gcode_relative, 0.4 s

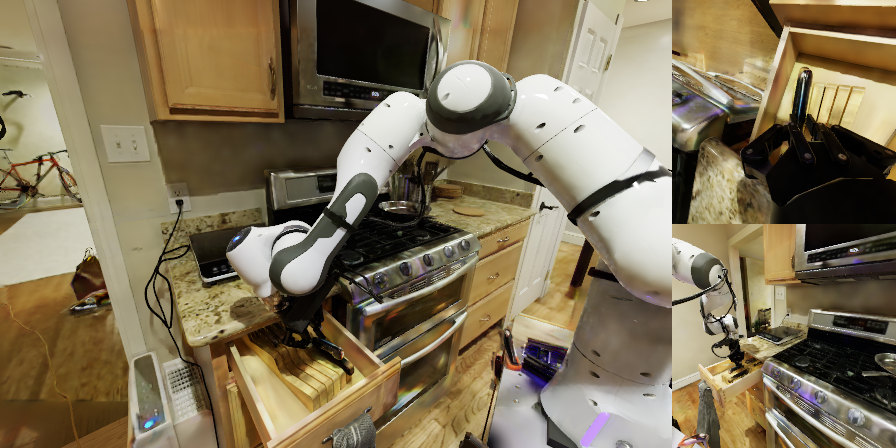R 528 108 -59, -26 -40 -88, -4 91 -41, 21. Camera 151 541 450, 56 -76 -32, -80 -60 1

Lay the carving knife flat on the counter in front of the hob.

G91 G1 X-45.6 Y3.7 Z15.6 A-0.1 B1.1 C0.0 S0.0
